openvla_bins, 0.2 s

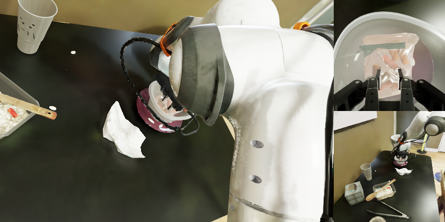R 0 -24 997, -42 48 77, 58 79 -17, 32. Camera 720, 51 -52 -68

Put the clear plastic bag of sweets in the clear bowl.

128 128 128 128 128 128 166
